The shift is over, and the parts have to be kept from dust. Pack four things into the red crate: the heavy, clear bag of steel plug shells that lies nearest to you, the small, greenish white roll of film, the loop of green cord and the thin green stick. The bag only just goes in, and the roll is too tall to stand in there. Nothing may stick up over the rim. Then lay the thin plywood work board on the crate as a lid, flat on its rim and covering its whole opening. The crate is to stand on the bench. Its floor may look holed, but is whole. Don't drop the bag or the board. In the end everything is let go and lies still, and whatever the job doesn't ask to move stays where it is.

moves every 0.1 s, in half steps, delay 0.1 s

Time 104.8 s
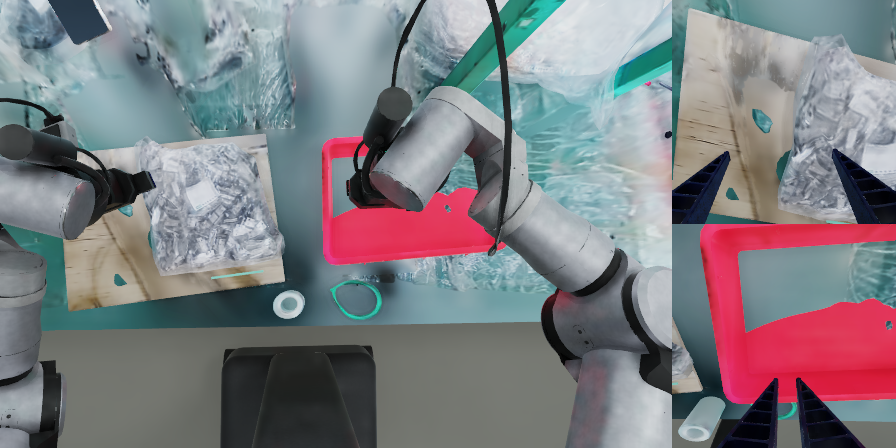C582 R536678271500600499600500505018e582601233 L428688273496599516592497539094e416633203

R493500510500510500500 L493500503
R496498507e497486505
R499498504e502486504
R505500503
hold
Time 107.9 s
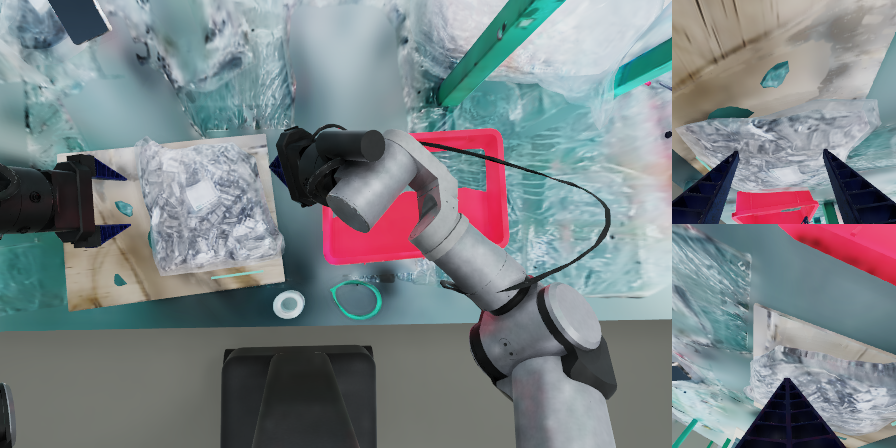C582 R490688288457587526528540413000e571621226 L429691271537592510491493599077e405627200

R486500503499508504500 L501502498498492496500
R488500504499508504500 L501502498499492494500e488494492
R490502500 L501502498499494497500e486492493
R494500501 L496504495
hold
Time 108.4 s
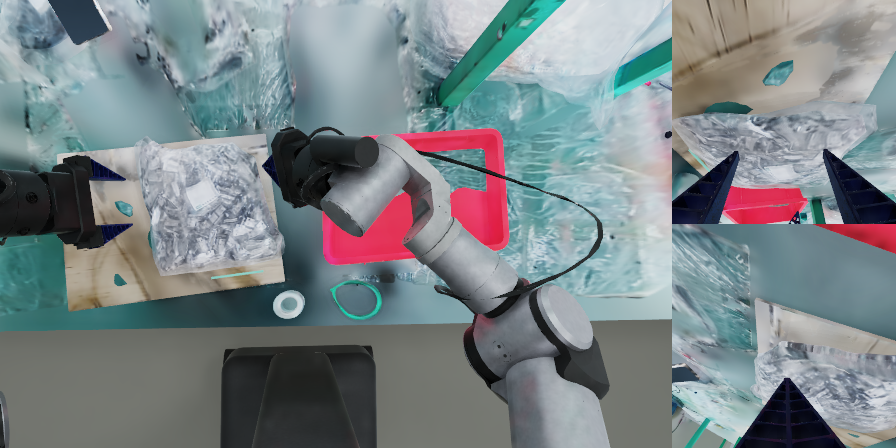C582 R488688289456585528522540411000e569622225 L429691271539591512484494598077e404627198

hold
hold
R496528502501502498500 L501526496
R493554503 L501552496498498499500
R493568496501500496500 L501564491
R497560498 L502554494
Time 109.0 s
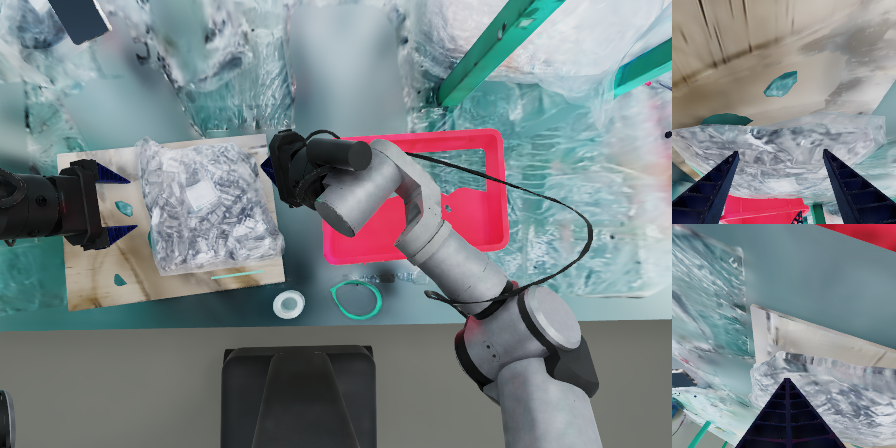C582 R487694290457585529521541411000e566624224 L429697271539591512483494598077e405628198

R497542498499500497500 L502538497
R499536497 L503524499
R498530499499500497500 L504516501
R498528496 L504514501
R498520499 L504512501
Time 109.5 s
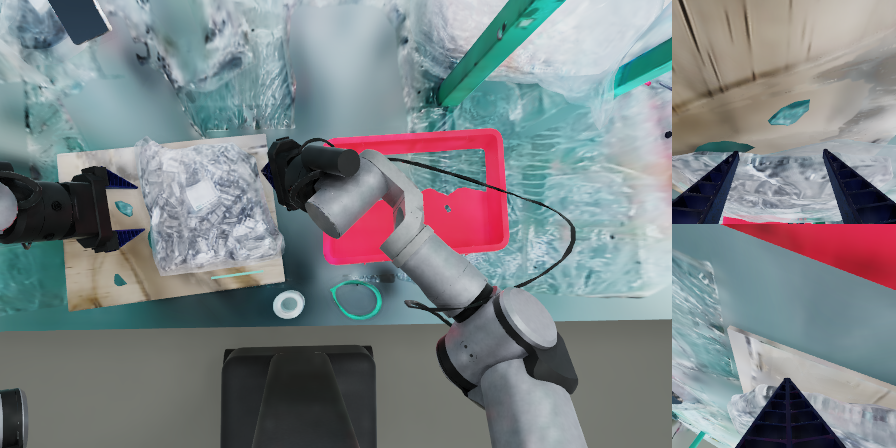C582 R486704289459586529522541411000e561626223 L430705270539591511483495598077e408630199

R494510498 L508506503
R489506498 L512502503
R486502495 L514500505
R488502497 L514500505
R488500497e499490509 L514498505
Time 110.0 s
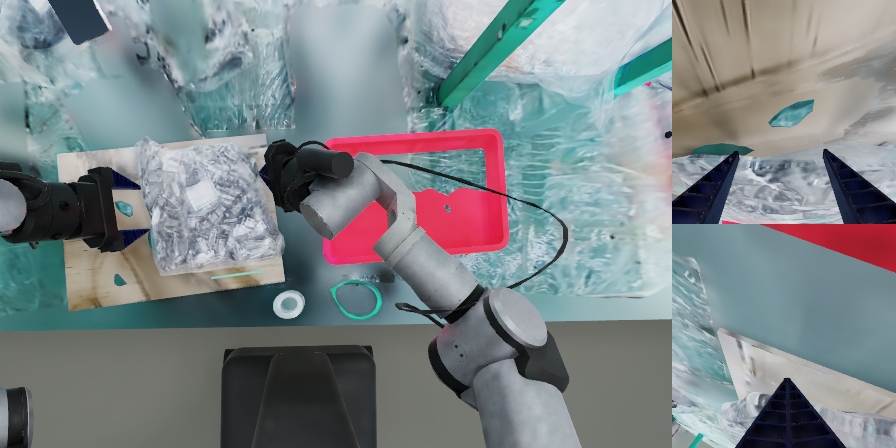C582 R484707289459586529522540411000e559626223 L432707270539591511483495598077e409630199

R487500498e500490510 L514498505
R488498497 L509500504
R489496495 L506500502
R489496495 L505500503
R489496495 L505500503
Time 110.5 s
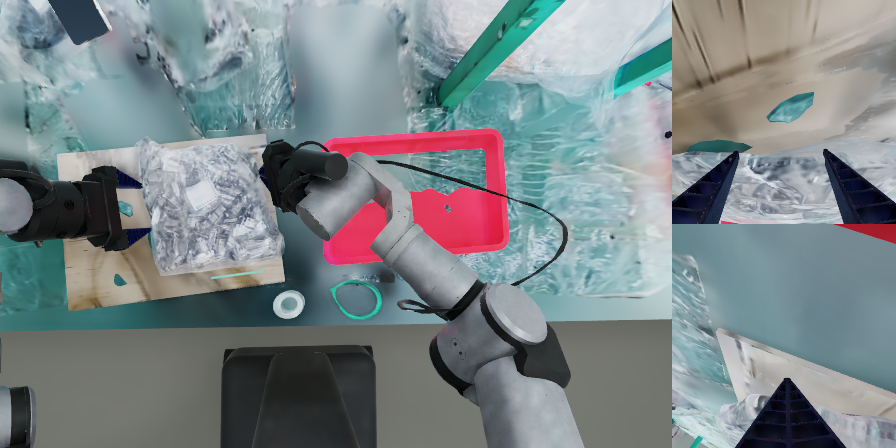C582 R484707289460587530522540411000e558625224 L433707270539591511483495598077e409631199

R491496496 L505498503
R491496496 L506498502
R491498496 L504500501
R491498496 L503500502
R492498497
R492498497
R492498497
R492498497
R492498497
R492498497
R492498497
R492498497
R492498497
R491498496 L504498501
R488498497 L507498500
R485498494 L509498501
R482498495 L512498503
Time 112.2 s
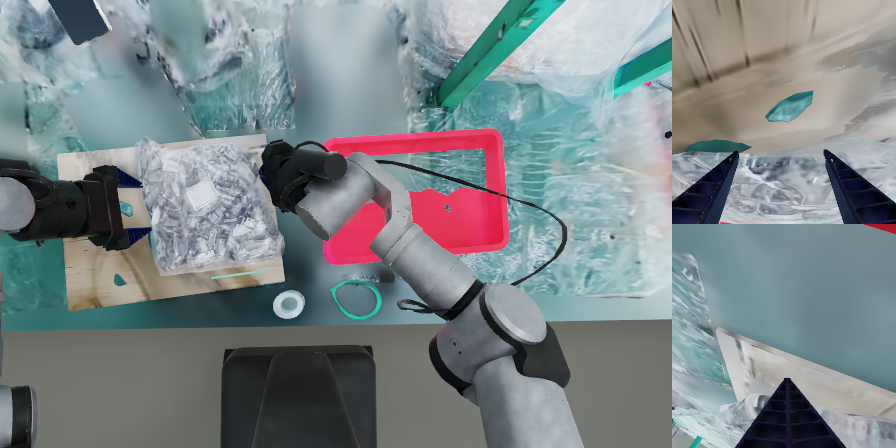C582 R484707289460587530522540411000e558624224 L433707271539592511483495598077e410631199

R483492493 L511494502
R483486493 L511488502
R485474494 L511476502
R483464496e517486511 L509466504
R482458498e517484514 L510460507
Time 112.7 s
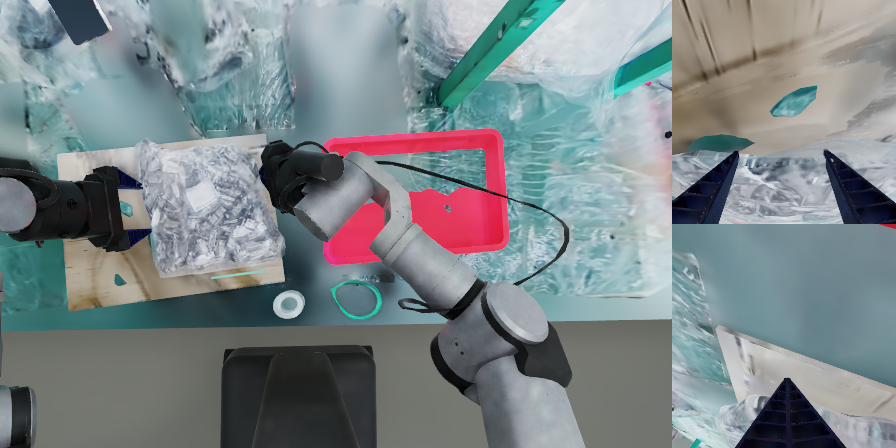C582 R484706289461587529522539411000e559624225 L434705270538592510483496598077e409631199

R482458498 L510460507
R482472498 L508474506
R482484498 L507486507
R482488498 L508490506
R482488498 L508490506
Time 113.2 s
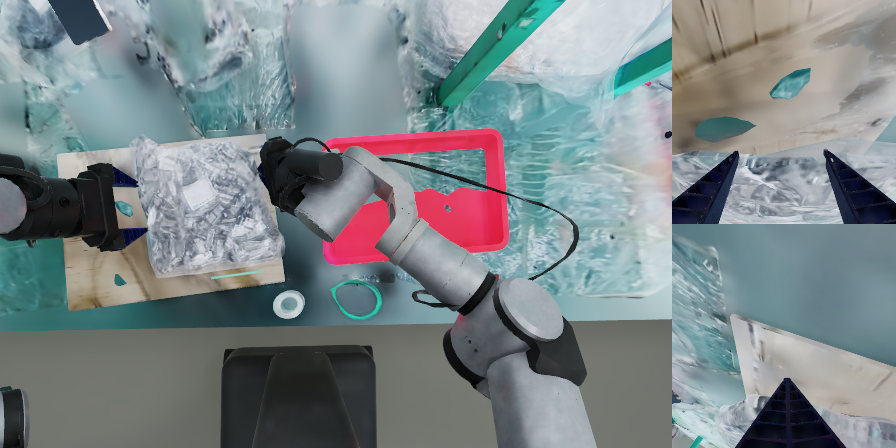C582 R484701289461587529522540411000e562622227 L434701270538592510483496598077e408630198

R482488498 L510490507
R482488498 L510490507
R482488498 L508490506
R482490498 L508490506
R484490499 L510490507
R484488499 L510490507
R482488498 L510490507
R482490498 L508490506
R484490499 L508490506
R487478498 L513480506
R489468498 L515470506
R494454498502500504500 L520456509505500496500
R496446499 L522450507505500496500
R503434499504498505500 L530438509505502496500
R508428498504498505500 L536432508
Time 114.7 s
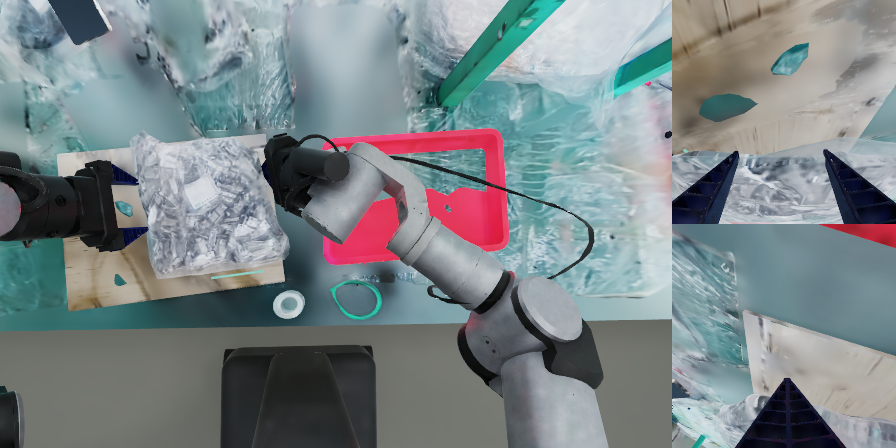C582 R487694289462587530522540411000e567620227 L436693270538592511482496598077e407629198

R528442497504500505500 L556446509507502497500
R546460497504500505500 L571464510507502497500
R533478494 L560478507506504499500
R533486494 L559486509506504499500e506498509
R545488494503498507500 L570490507506502499500e509502511
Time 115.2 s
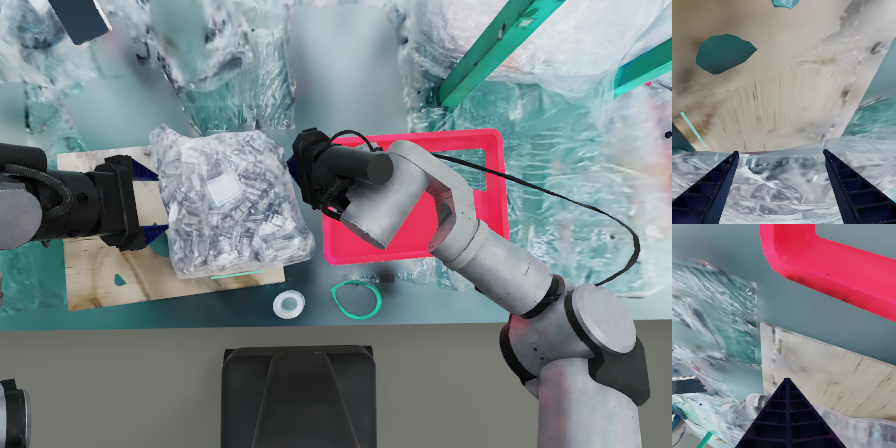C582 R498685289462587532521542412000e580617225 L448685271538592512483494598077e409630199

R551490496504500505500e549508468 L579488508507504497500
R551490496504502505500e544508467 L578490510507504497500
R554488498504502505500 L580490511507504497500
R553490497503500507500 L580488511507504497500
R550490498503500507500 L578488510507502497500
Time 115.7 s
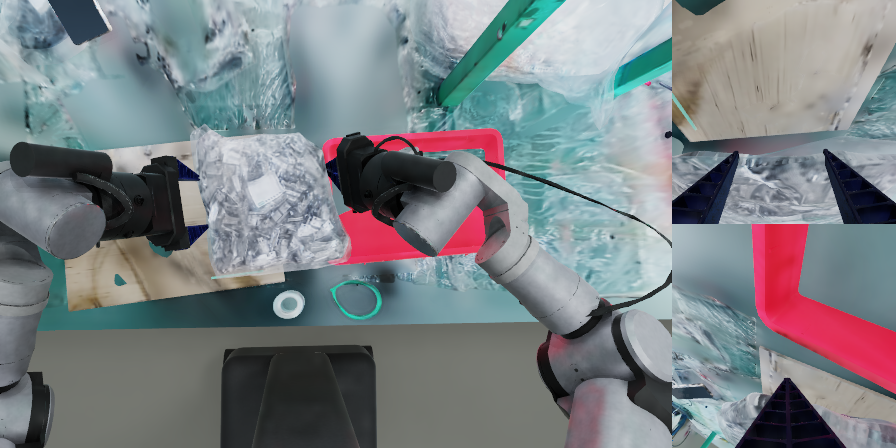C582 R516685288462586535520545413000e592617218 L465685271537592513485492598077e414632201

R554490498 L581488509507502497500
R553490497502500504500 L578488510507504497500
R554490498505502503500 L580488511507504497500
R557492498504502505500e532496466 L583488510507502497500
R553492497e527498468 L579488508508502496500
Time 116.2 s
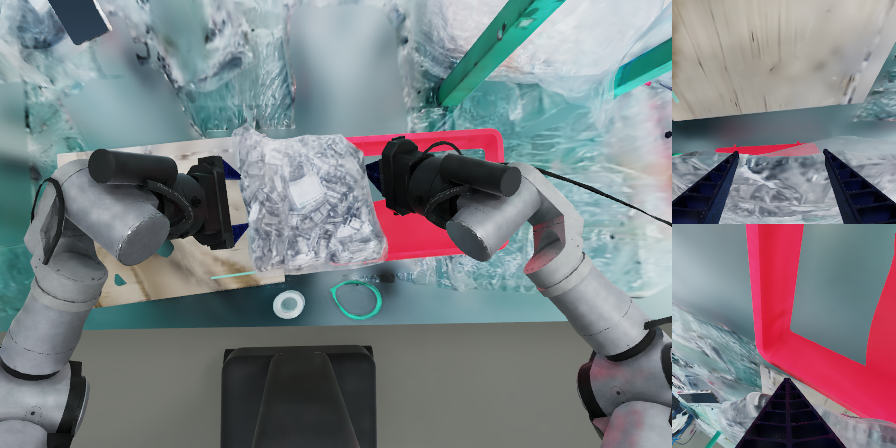C582 R533685288462584538519547414000e602614211 L482685272536592515486490598077e423635206

R552492499502502504500 L578488510508502496500
R559494499 L584488509505504496500
R557494498502502504500 L583488510505504496500
R556494499504502505500 L583488510508502496500
R559494499 L585488510508502496500
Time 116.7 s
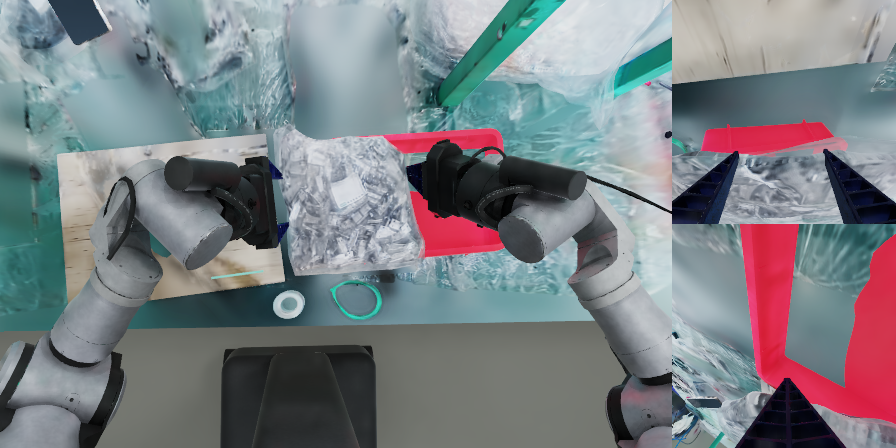C582 R550684288461583540518549415000e610611204 L499686272536592517488487598077e433636210

R557496498 L584486509506502495500
R553494500502502504500 L579484508505502496500e531484529
R549494499 L575486507505502496500e526482530
R543496498502502504500 L566484509508504496500
R523496499 L550486508506502495500
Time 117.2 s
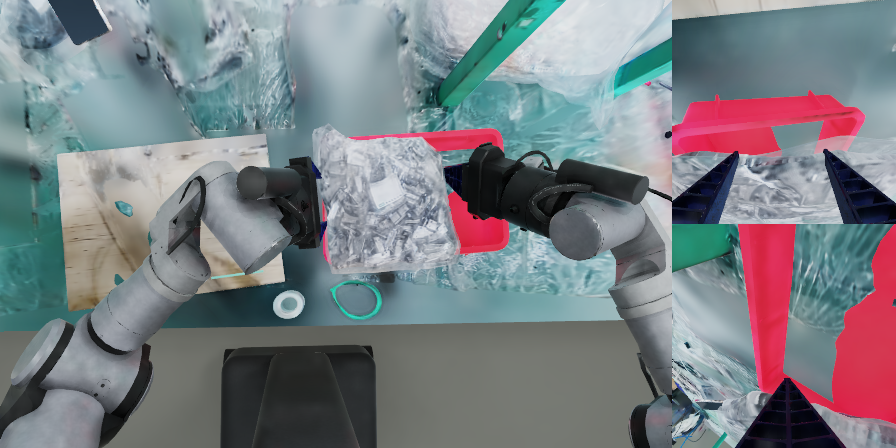C582 R566684288461582543517552416000e614608199 L515686273536592518489485598077e441634215

R517496500 L544486506505502496500
R516494498 L542486506505502496500e506482523
R516494498 L542484506504502493500e500480524
R507496497e498508492 L533486508503502495500
R504496498499502504500e498508492 L530486506503502495500
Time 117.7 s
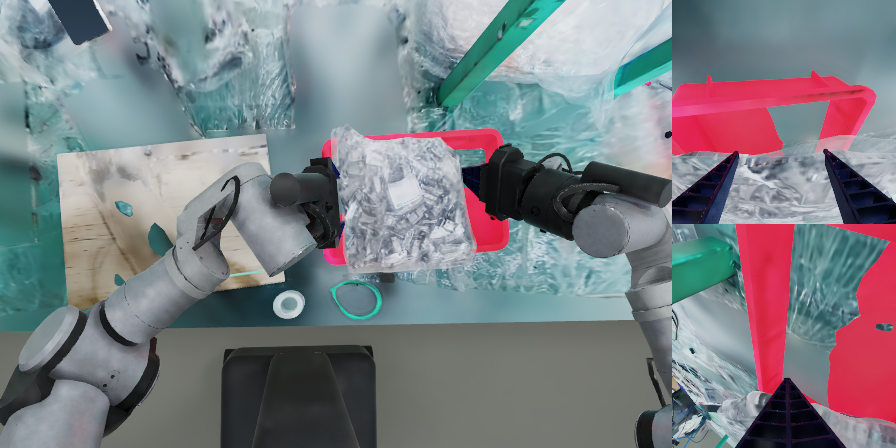C582 R573684288461581543516552416000e615607197 L522686273536591519490484598077e444631218

R501496498 L528486505503502495500
R501496498 L528486505505500496500e499484516
R503494499 L529484507506500495500e497482519
R501496498 L527484506506502495500
R497496498 L523486506503502495500
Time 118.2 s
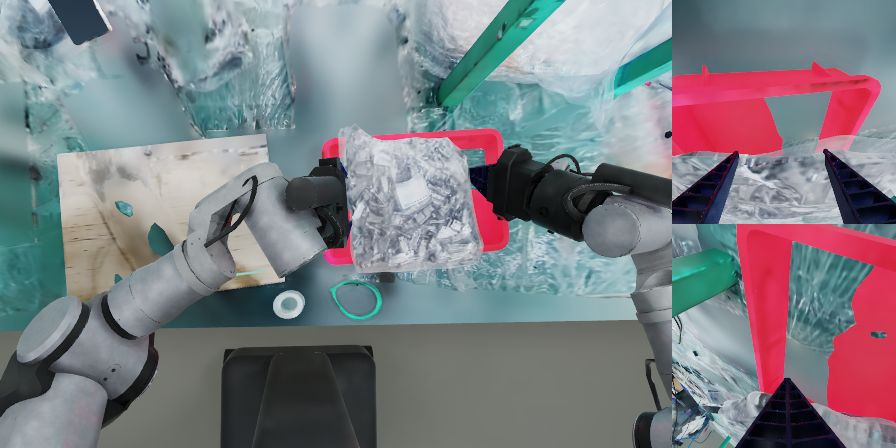C582 R576684288462581544515553416000e615608196 L525686273535591520490483598077e445628221

R493496496 L520486506503502495500
R491494496 L518484505503502495500e499492509
R489494498 L518484505502500494500e497492508
R488494499 L515484506503500495500
R488494499 L514486507504500493500
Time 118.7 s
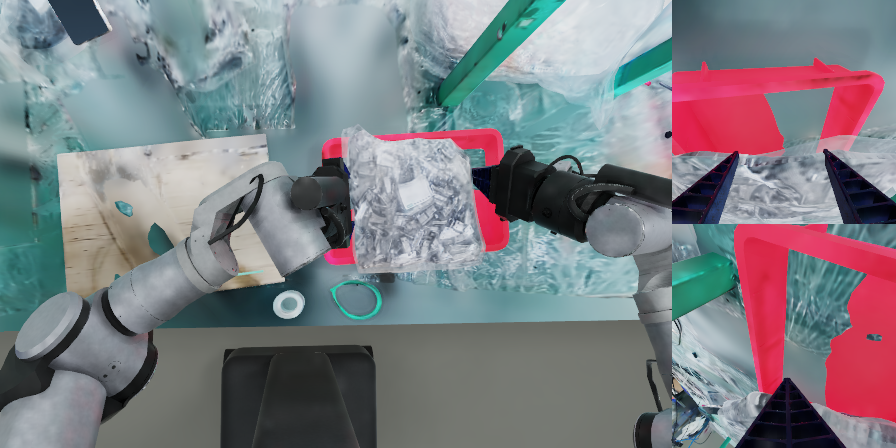C582 R577684288462581544514552416000e615608196 L526686273535592519490483598077e445627222

R487494498 L514486507504502493500
R487494498 L514486507503502495500
R487494498 L515486506503500495500
R487494498 L515484506503500495500
R487494498 L514484505503500495500
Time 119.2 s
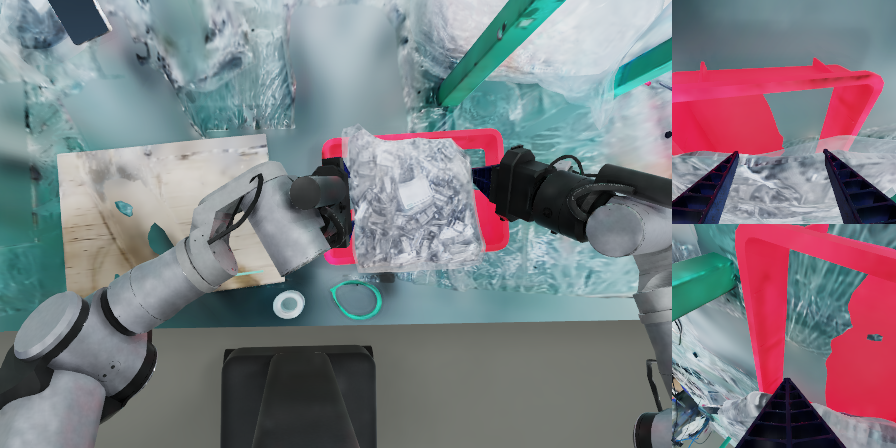C582 R577684288462581544515552416000e615608196 L526686273536591519490483598077e445627222

R487494498 L514484505503500495500
R487494498 L515486506503502495500
R487494498 L515486506503502495500
R488494499 L514486505503500495500
R488494499 L514486505503500495500
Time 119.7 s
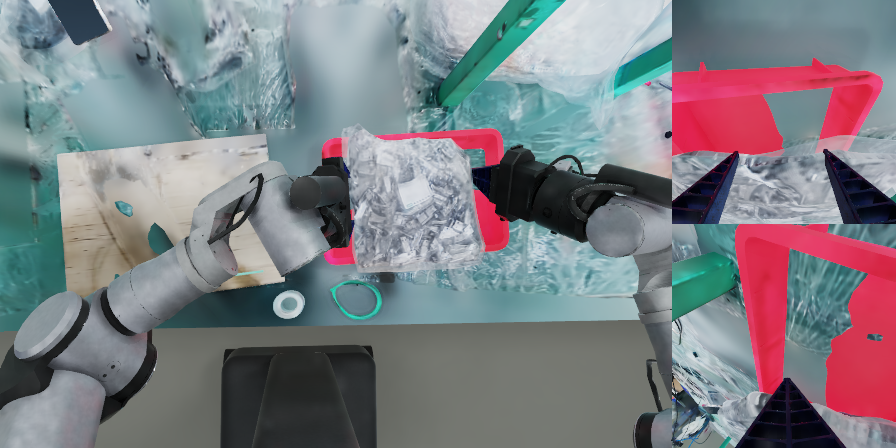C582 R577684288462581544515552416000e615608196 L526686273536591519490483598077e445627222

R487494498 L515486506503500495500
R488504499 L517492504
R488512499 L517500504
R490522500500498507500 L517510504504500498500
R491530499500498507500 L518516505e507492507
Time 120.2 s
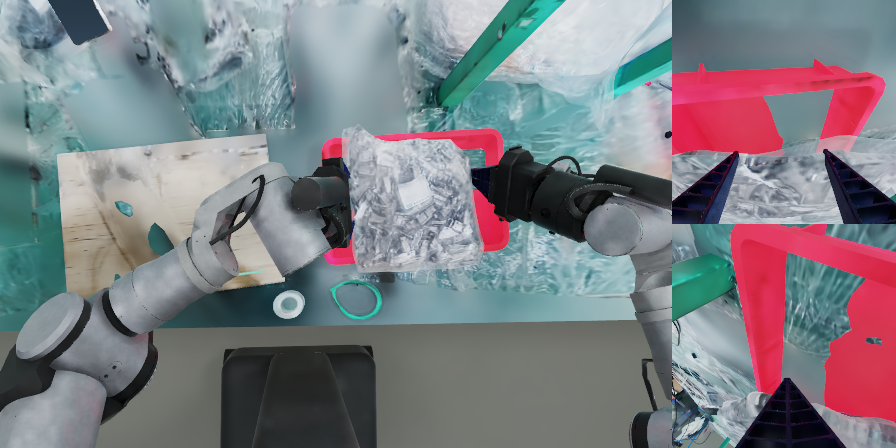C582 R578686288461581544515553416000e615609196 L526688274535592520490483598077e445627222

R493524493498500506500 L518510498502502497500e502492508
R490512486 L517500492
R489512488497500505500 L516502494498500496500
R488516492493500503500 L517508497496500495500
R488524497487498501500 L515514503492500494500
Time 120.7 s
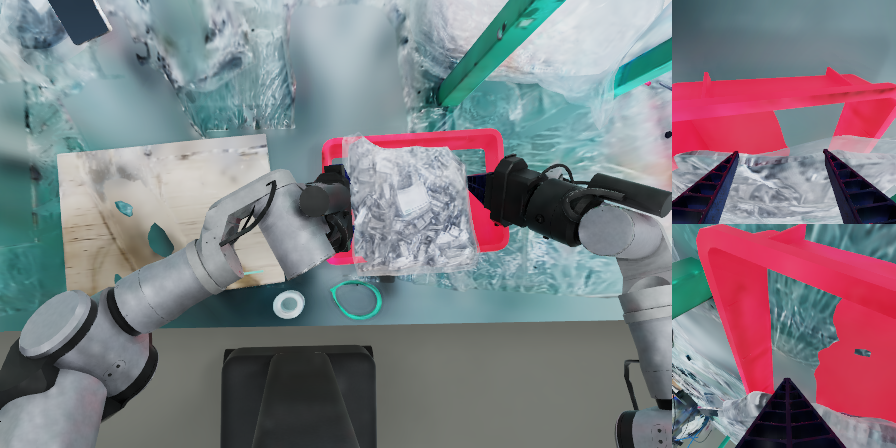C582 R578692286460581543513552415000e612613196 L527693271534592518490484598077e446627223

R487530501486498500500 L516518508488500492500e512484515
R488532504489498502500 L515520510493500493500e512484515
R486528503493498503500 L512518511499500494500
R487520498 L513510506
R489516498 L515506506499500494500
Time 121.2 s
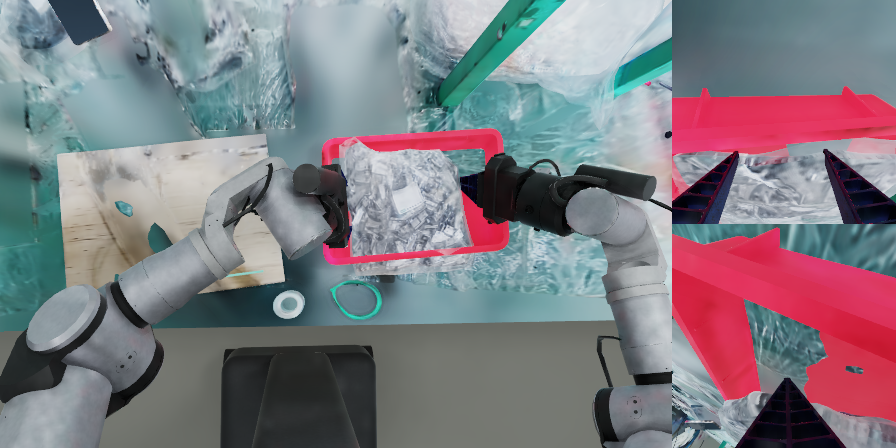C582 R578700286461584536514544412000e608615202 L526700272535593511490492599077e448625224

R488516499496498502500 L515506506
R487512501 L515504506
R489508502 L517500507e503488509
R489508498 L517498504e502486511
R484506499 L512496508
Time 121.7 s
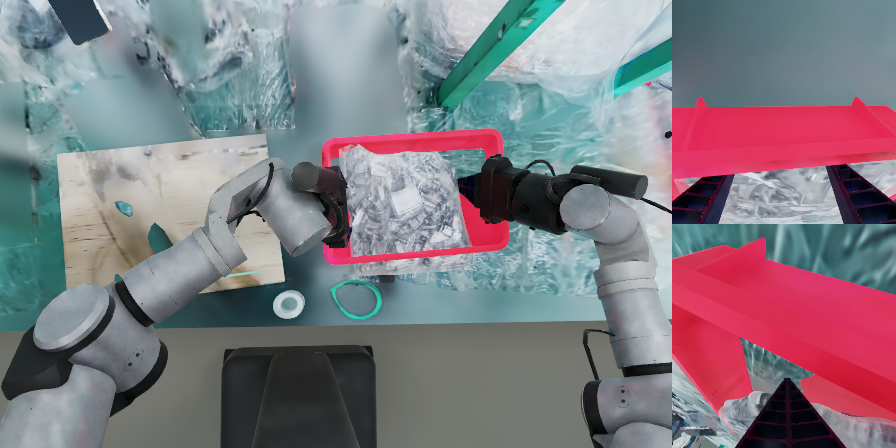C582 R579704286461585535514543411000e605617204 L527704271536593509490494599077e450625224

R486506500 L512498508
R486506500 L514498507
R488504499 L517494504
R488500499 L517492504
R487498498 L515490503
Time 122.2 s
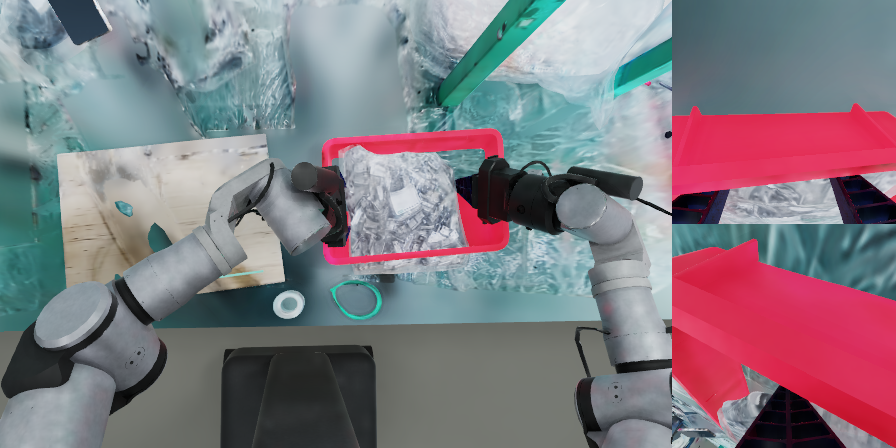C582 R578706286461585535515543411000e604618205 L527706272535593510490493599077e450624225

R487496498 L515490503
R487496498 L515490503
R487496498 L514490505
R487496498 L515490503
R487496498 L515490503
R487496498 L514490505
R487496498 L515490503
R487496498 L515490503
R487496498 L514490505
R487496498 L514490505
R491496499 L509492501
R497496501 L503492499
R502496501 L497494501
R507494504 L494496501
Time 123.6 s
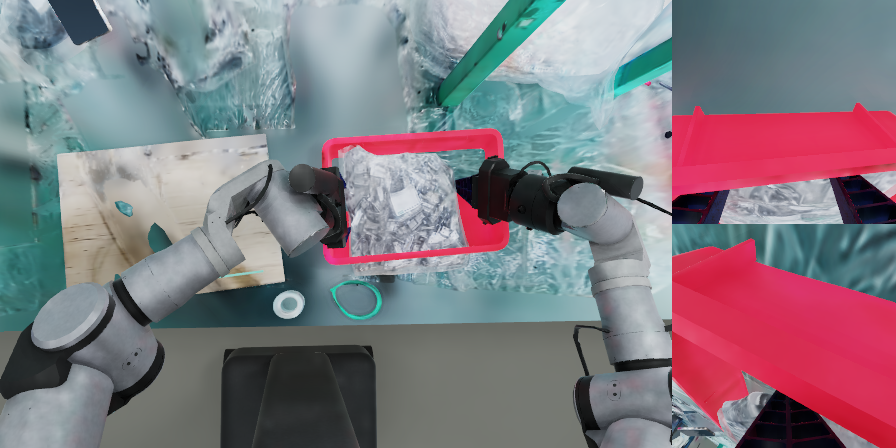C582 R578706286460585534515543411000e604617205 L526706272537593510490493599077e448624225

R507456504508494496500 L494450501
R505420503517486492500 L498404503e464468524
R500408500524480490500 L501390506e468462529
R500422493522482489500 L488410504501502503500
R499444480523482487514 L472452495498500506494
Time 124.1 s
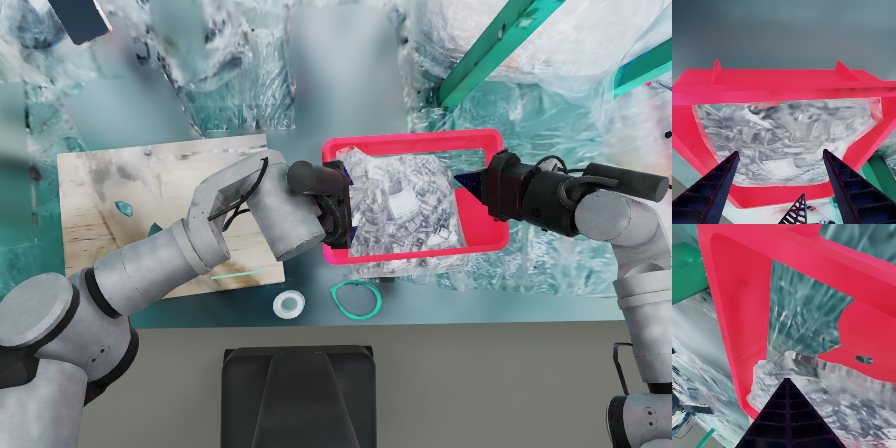C582 R577691287459582540525553419000e611612199 L527688271538592509490494599077e442620228

R492460473523480487508 L466482494501498506494
R484480460522480486511 L457506485499498509493
R479486459525480485505 L455510484499498509500
R477496453523480487513e516494441 L456508487499498509494
R477498453523480487510e512498443 L454510486499498509495
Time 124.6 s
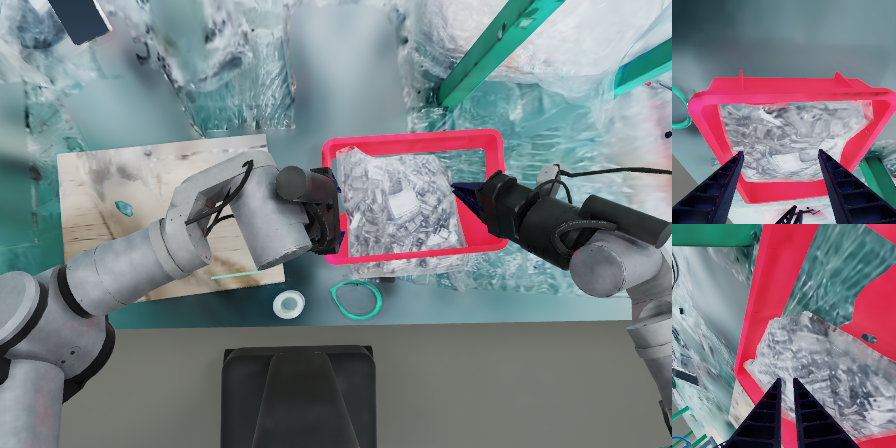C582 R571683279459576551544565438015e619607186 L520684267534594508490495599068e436618229

R477496453525480485514 L457510485499498509494
R475498452525480485509 L455510484499498509500e477512487
R474498453523480487513 L457508485500498510494e478512485
R474498453523480487509 L456508487499498509495
R475498454523480487514 L456508487499498509494
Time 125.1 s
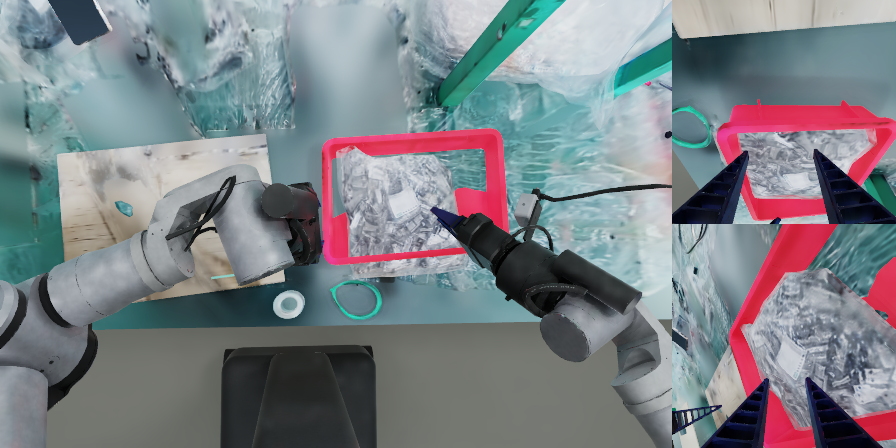C582 R562682267456568559560571463036e621606173 L511685262528596507490496599059e431619226

R475500452523480487510 L454508486499496509500
R475500452523482487514 L457508485499498509494
R472500452523482487509 L457508485499498509495
R472498452523480487513 L455508484499498509494
R472500452523480487509 L455508484499498509500
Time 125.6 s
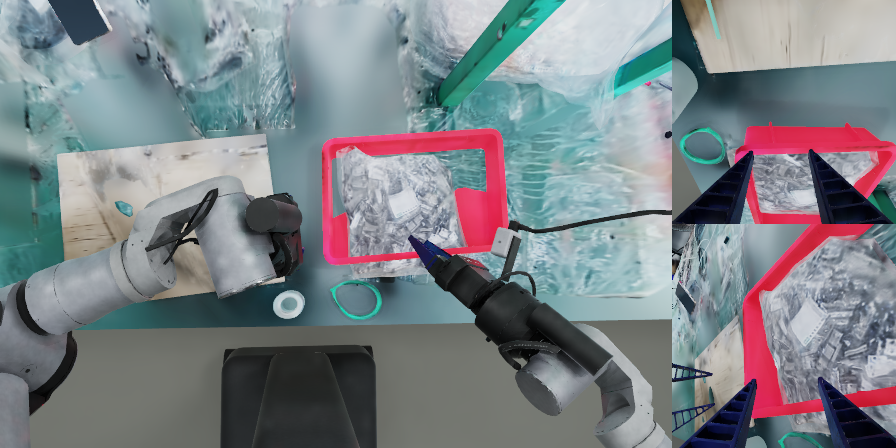C582 R554681256452558566572569492057e620606162 L503686258523597505489497599050e426619225

R472504452523480487514 L455510484499498509494
R470504451522480489510 L455508484499498509495
R470506451522480489514 L455508484499498509494
R469506453523480487509 L457508485499498509500e480508484
R468510454522482486511 L456510482499498509494e481508482
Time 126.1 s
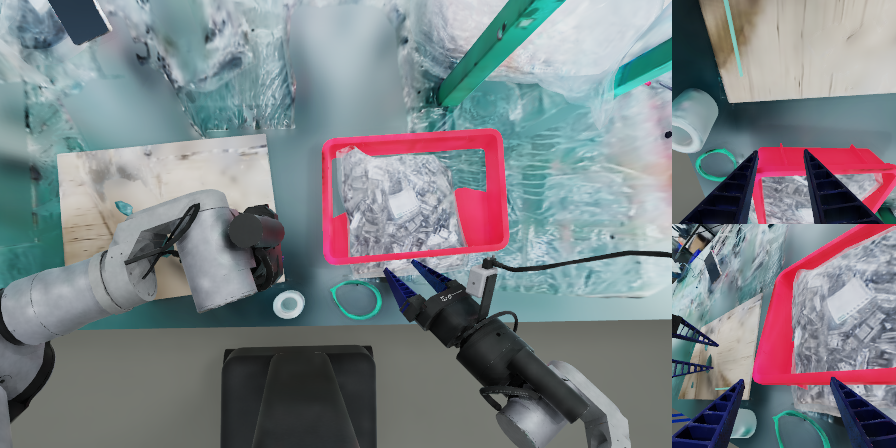C582 R545680245445547569577560521078e618606154 L494687253517599504489498599042e420619222

R467512456521482487507 L457508485500498507495
R467514456522480489508 L456508487499496509494
R467518456523480487505 L457508485499496509500
R465520459522480486505 L457510485499498509494
R464520461522480486500 L457514485499498509495
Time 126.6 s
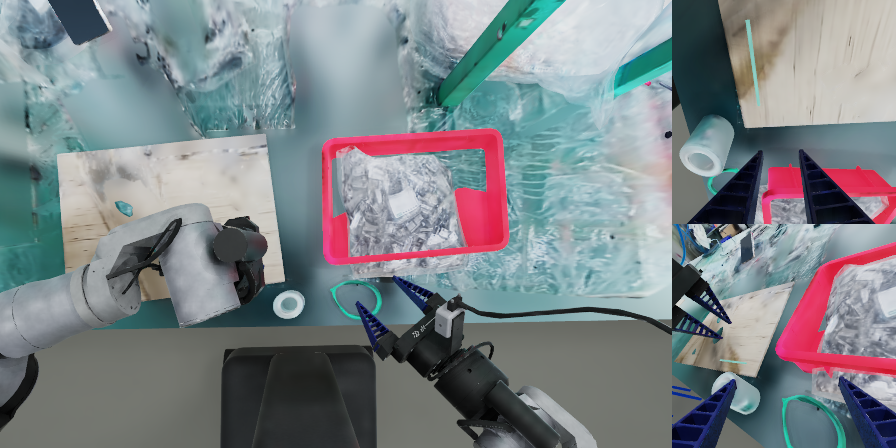C582 R534681234437538568577545546091e615609150 L485689248511599502488499599033e416619219

R464522464523480487500 L458514484499498509494
R464526464523480487500 L458516484499498509500
R461526464523480487505 L458518484500498507495
R461526464522480486505 L458520484500498507500
R481520478511488491500 L472512491
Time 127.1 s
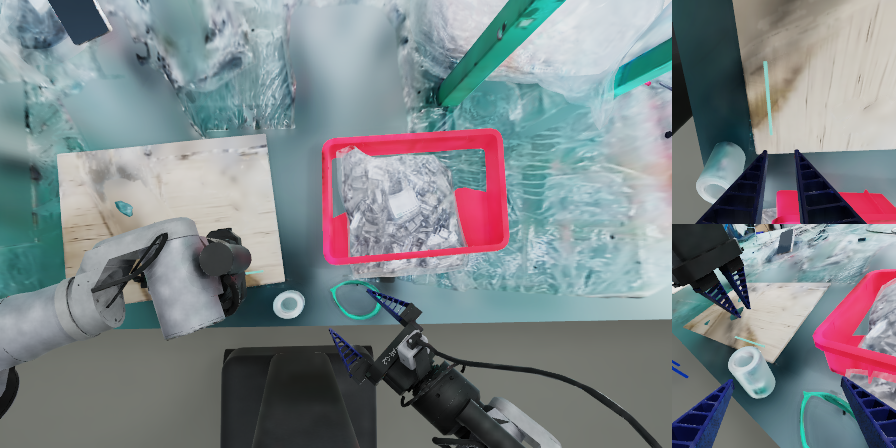C582 R523685226429530564570524567096e611615149 L477692243506600501488500599025e411619216

R485518480511488491500 L476512493501498506500
R479518478517486490500 L473512494501498506500
R477518477516488491500 L470514491498498506500
R492514487506492495500 L478508497
R495514487506494495505 L481508497501500503492
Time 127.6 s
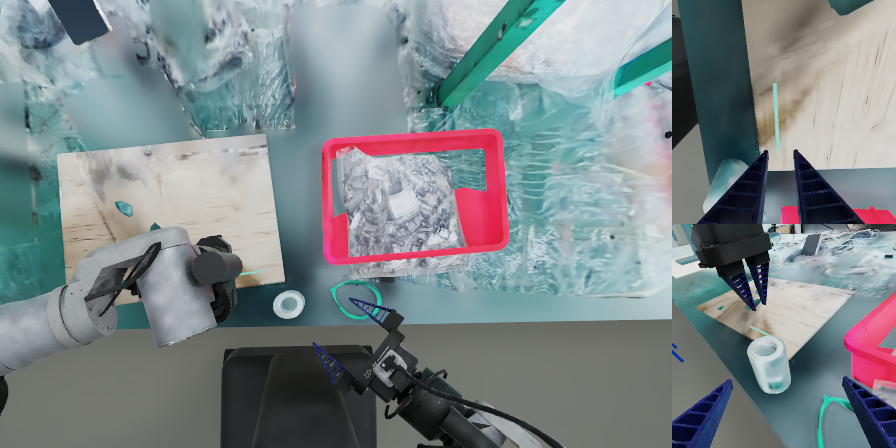C582 R517688221424527560564512576097e608619149 L473694241504600500487501599025e409619214

R495514487507492493505 L481510497502500504492
R491516484506492495500 L481510497
R495512489507494493500 L482506498499498504500
R495512489504496493500 L481506499
R498512489503496495500 L482506498
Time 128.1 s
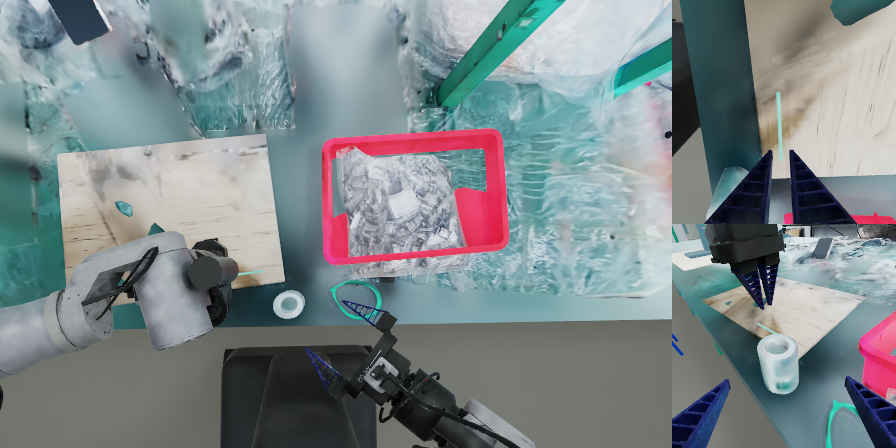C582 R514689219422525558561505579102e607621149 L471695240503600500488500599017e407619213

R498512489506494495500 L482508498
R498512489506494495500 L484508499
R500510493503496495500 L484504502
R503508495 L487502501
R505508496 L489502502
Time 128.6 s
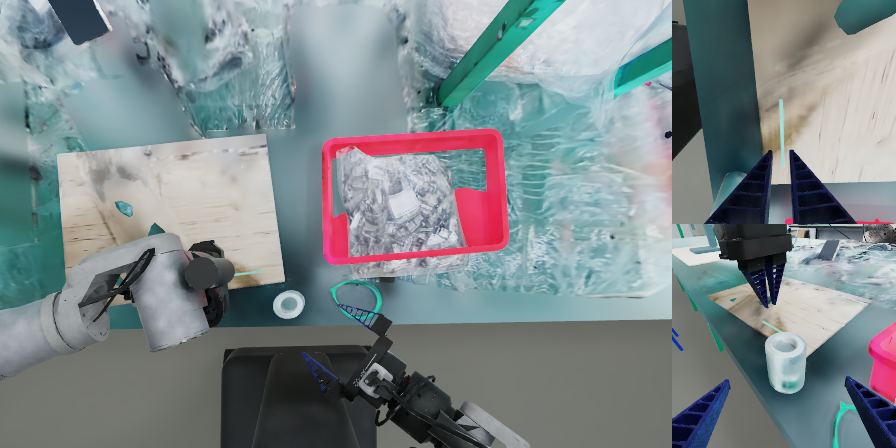C582 R512690217421525556559502581102e606621149 L470696239502600499487501599017e407619212

R505508496 L489504502
R505508496 L489504502
R505508496 L489502502
R504506498 L492502502
R503504499 L496502502
hold
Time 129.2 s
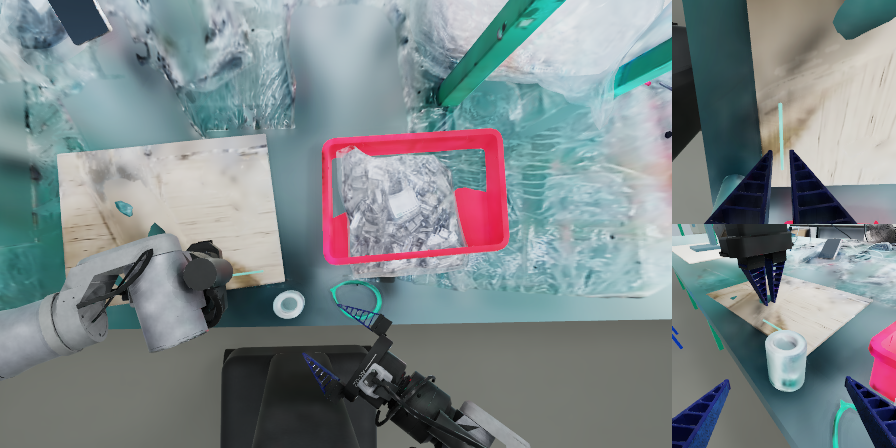C582 R512690217421525556558501581102e605622150 L469696239501600500487500599017e406619212

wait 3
R482520512500500500494 L501518498501500503500
R463540523500500500494 L502538497
R453538531500500500488 L504546493
R455532530498500499491 L503546495
R455524530500500500487 L502536497
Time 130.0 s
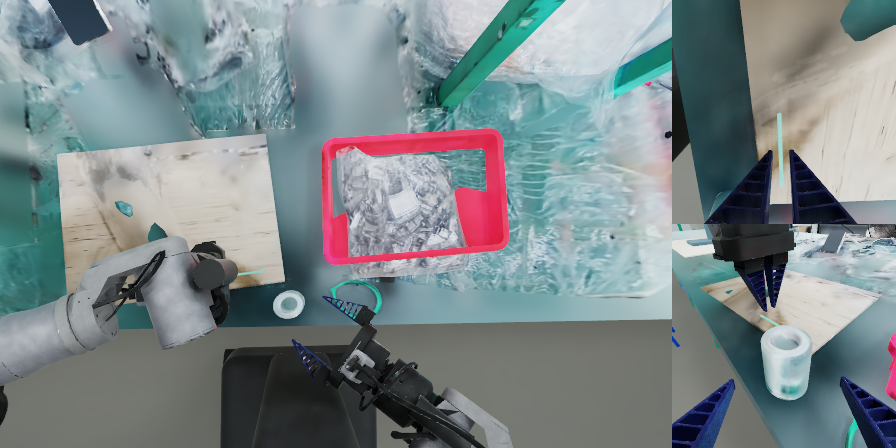C582 R506697222421526556558500581091e600629153 L469704239500600501487499599017e408622211

R455518530500500500491 L501526496
R464512524500500500485 L501516498
R473508518500500500489 L503512499
R487506505500500500494 L503506499
R494500501
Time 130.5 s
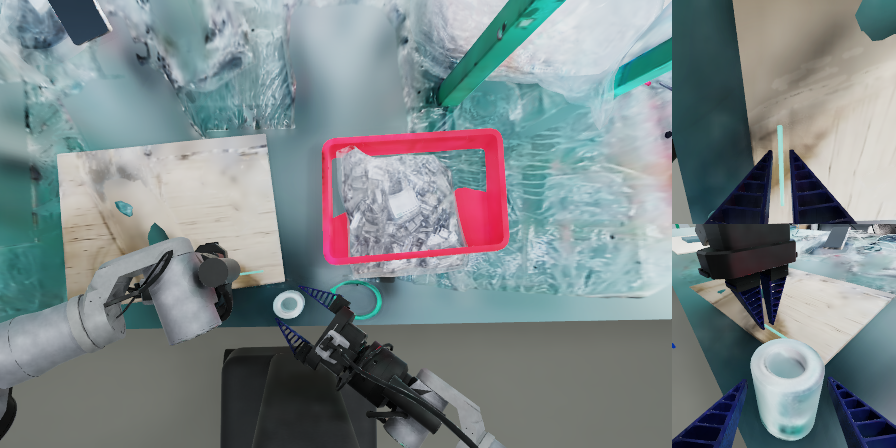C582 R497701228421526556558500581071e593635158 L469709239500600500487500599017e409624210

R498500499499500502460 L501502498500500500483
R498498499499500502460 L501502498500500500483
R497498501500500500460 L501502498500500500493
R497498501500500500460 L503498499e505508496
R500498500500502500460 L501496498
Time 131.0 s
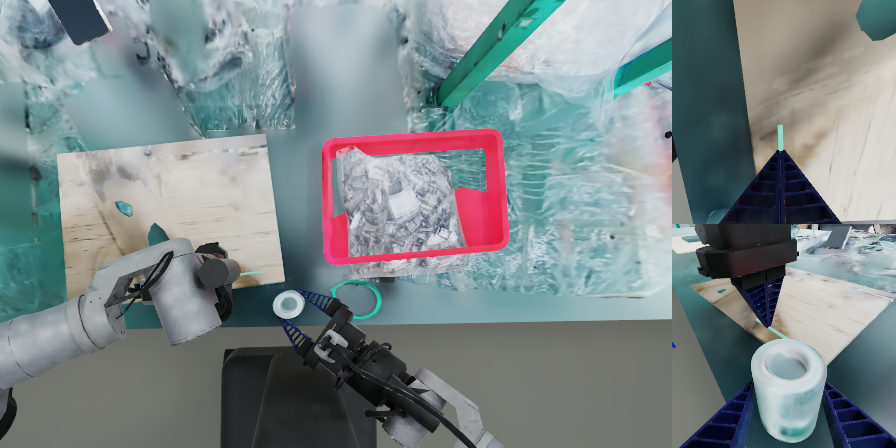C582 R497701228421527556558500582055e593635158 L469709239499600500487500599003e409623210

R500498500499502502460 L503498499
R499474502 L503474499
R499450502 L503448499
R502436501 L504436505
R502436501 L504436505
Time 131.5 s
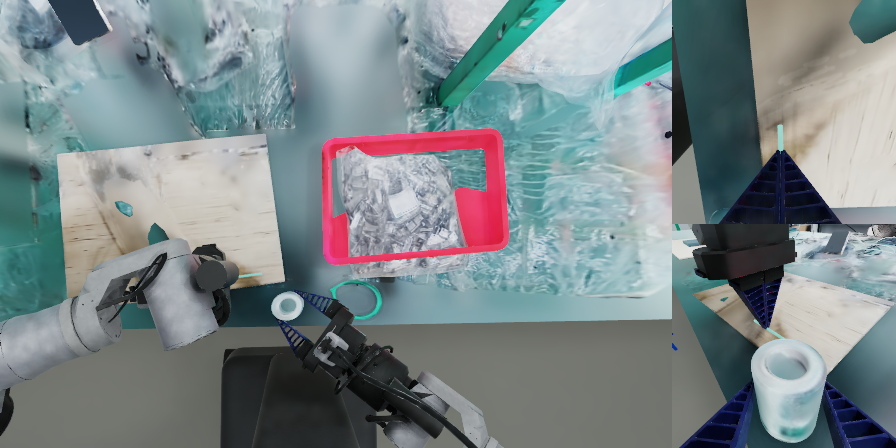C582 R497695228421527556558501581055e595634156 L469702238499600500487500599003e408623210

R502462501 L504462505
R500486500 L505486503
hold
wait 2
R518484510489510505490 L502490504503510499498
R534468518479520510490 L504484508506520499498
